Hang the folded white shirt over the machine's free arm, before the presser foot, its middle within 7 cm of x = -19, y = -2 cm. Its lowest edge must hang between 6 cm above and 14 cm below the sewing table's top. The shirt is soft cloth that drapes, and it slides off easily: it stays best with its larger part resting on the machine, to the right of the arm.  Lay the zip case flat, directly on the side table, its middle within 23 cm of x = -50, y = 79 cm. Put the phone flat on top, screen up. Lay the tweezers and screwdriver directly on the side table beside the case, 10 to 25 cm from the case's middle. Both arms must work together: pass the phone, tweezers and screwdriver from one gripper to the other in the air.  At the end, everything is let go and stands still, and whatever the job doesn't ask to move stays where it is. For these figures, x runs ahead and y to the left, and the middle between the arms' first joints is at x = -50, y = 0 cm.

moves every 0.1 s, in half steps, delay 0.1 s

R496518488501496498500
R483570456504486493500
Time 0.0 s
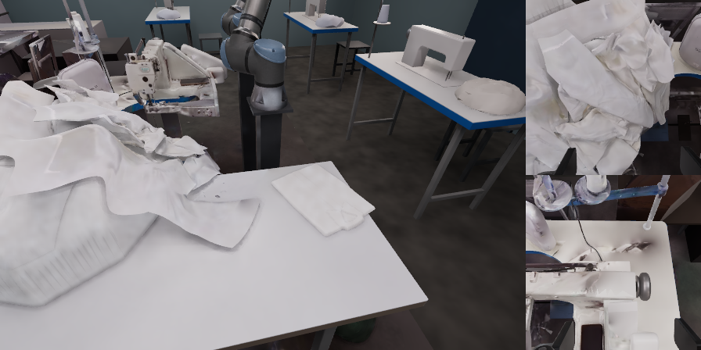C539 R376517662453588492479498598087 L412518484453588493481498598088

R473650413510470484500
R475742369517454474500
R482714386514458477500
R509778370519446470500
R515712406514460477500
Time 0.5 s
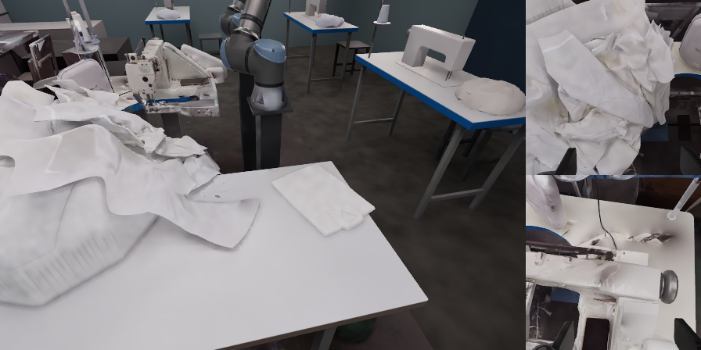C539 R372539649462592490464495593087 L412518484453588493481498598088

R551776399518448472500
R548712428515460480500
R590770429520446473500
R576706452516458478500
R615750465518446472500
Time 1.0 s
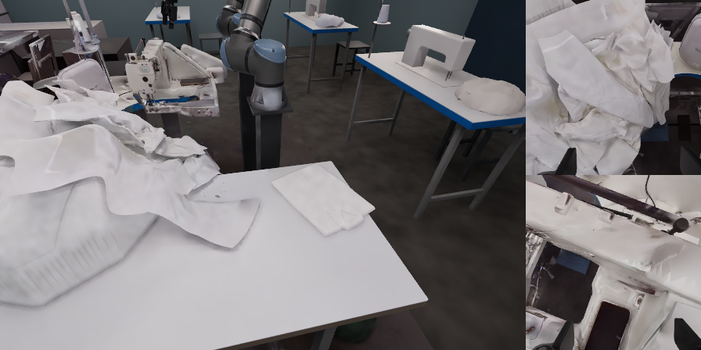C539 R378576635476597491442494581087 L412518484453588493481498598088

R595688482513460479500
R628714502517452474500
R648712523518448472500
R623666525514458477500
R622648539513460479500
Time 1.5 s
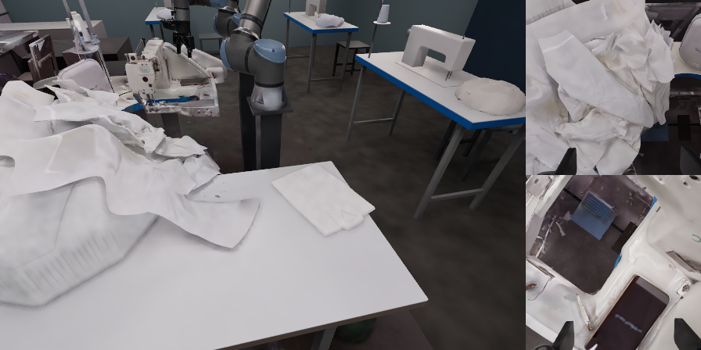C539 R395609632491599495423496564087 L412518484453588493481498598088

R595608537510470484500
R568574530508478490500
R542544519504486493500
R524524510503492497500
R511512506
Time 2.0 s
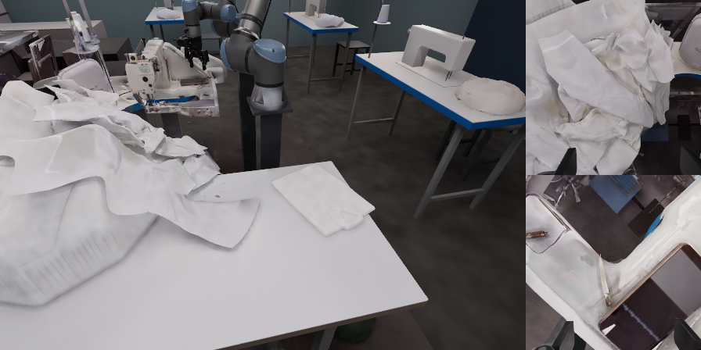C539 R409625637499600500414500551087 L412518484453588493481498598088

R506506502
hold
hold
hold
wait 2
R499510496500498500460
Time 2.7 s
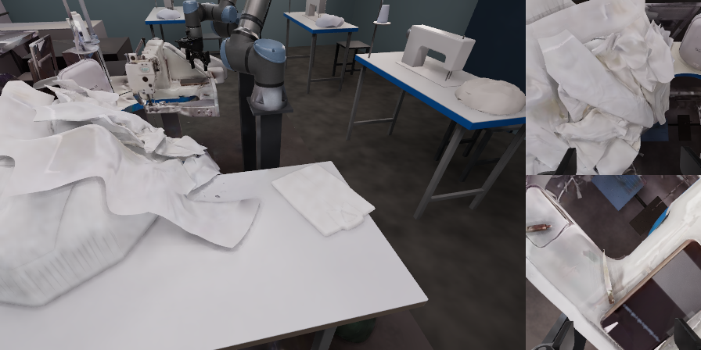C539 R410626637500600500413500550087 L412518484453588493481498598088

R501520490500494500460
R501522490500494500460
R503528486500490500490
R503532484500490500460
R503530486500490500460
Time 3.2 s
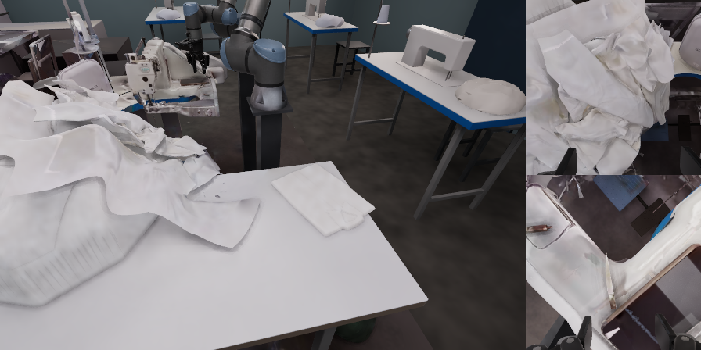C539 R410628636500600500412500548053 L412518484453588493481498598088

R503532486500490500471
R503530486500490500471
R503530486500490500482
R501524490500492500500
R503522491500494500500
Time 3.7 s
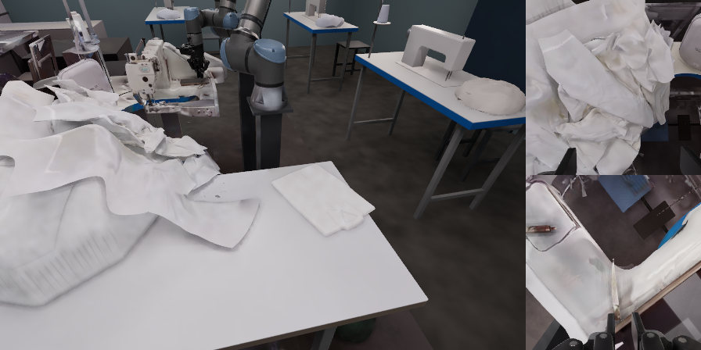C539 R410633634500600500410500543018 L412518484453588493481498598088

R503522491500494500500
R503522491500494500500
R501522490500494500500
R501518492
R500516494
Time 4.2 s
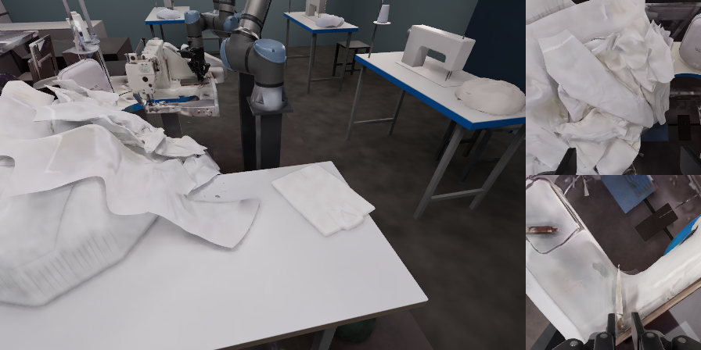C539 R411636632500600500408500540018 L412518484453588493481498598088

R501516496
R501516498
R500516500
R500514500
R500512500
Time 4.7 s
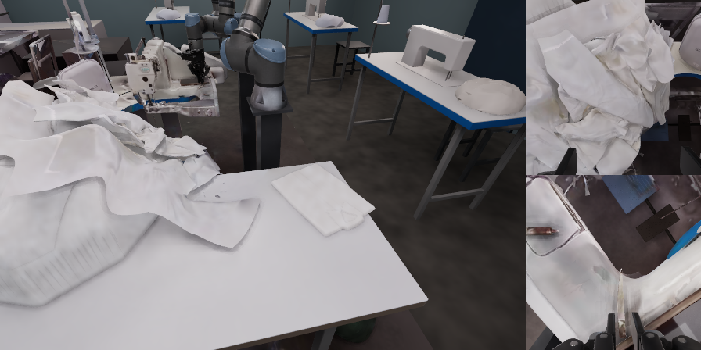C539 R411639632500600500408500539018 L412518484453588493481498598088

R500512500
R500510500
R500510500
R500508500
R500508500
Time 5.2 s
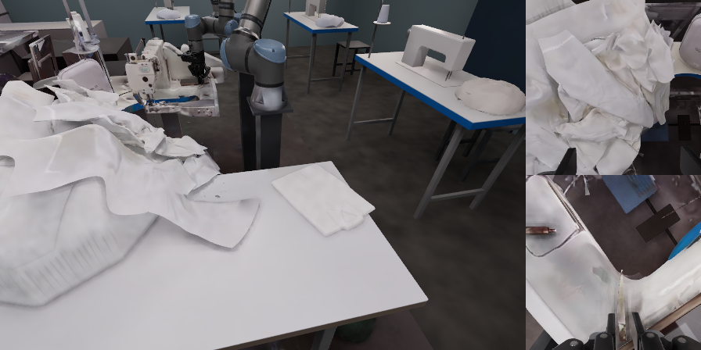C539 R411640632500600500408500539018 L412518484453588493481498598088

R500508500
R500506500
R500508500
R500508500
R500508500
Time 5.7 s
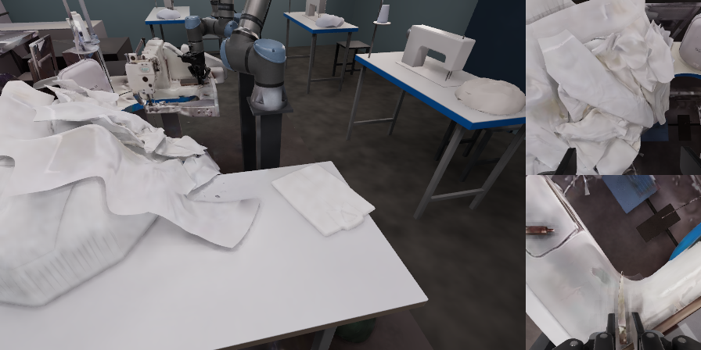C539 R411642632500600500408500539018 L412518484453588493481498598088

R500506500
R500506500
R500506500
R500506500
R500504500
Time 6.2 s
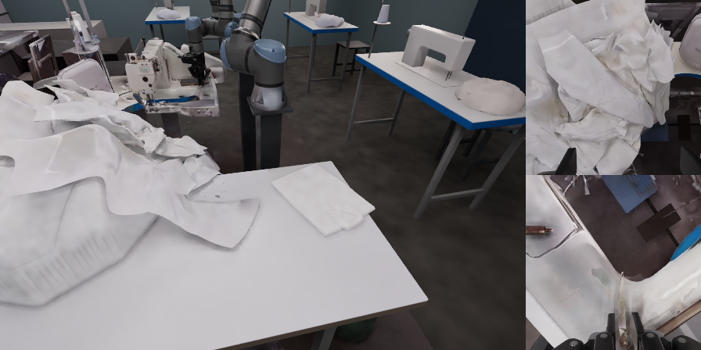C539 R411643632500600500408500539018 L412518484453588493481498598088

hold
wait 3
R500502500
hold
hold
hold
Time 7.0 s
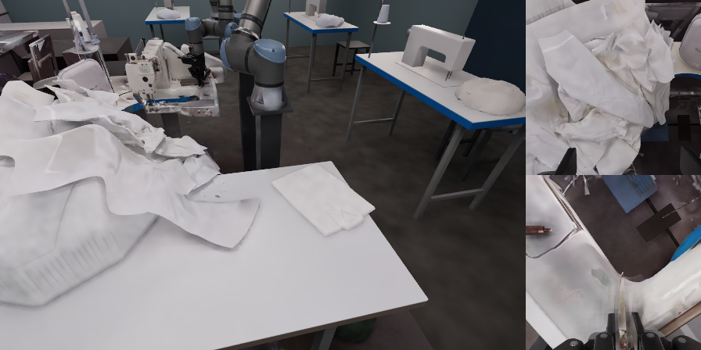C539 R411643632500600500408500539018 L412518484453588493481498598088

hold
hold
R500502500
R500504500
hold
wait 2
